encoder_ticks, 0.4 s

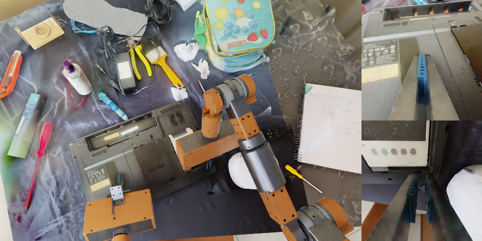R joints 145 -106 -107 -49 7 123 4, 420 -85 69, -30 -10 -95, 35 -94 -1, 9. L joints -62 -108 139 -111 69 66 -48, 385 161 55, 76 12 -64, 16 -99 0, 0. Camera 336 48 800, 28 -8 -96, -5 -100 7
3693,838,834,1486,2124,3451,2098,9,1342,816,3626,782,2832,2794,1502,0

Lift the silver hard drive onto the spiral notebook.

3660,835,816,1394,2119,3404,2110,75,1343,815,3625,783,2830,2795,1501,0
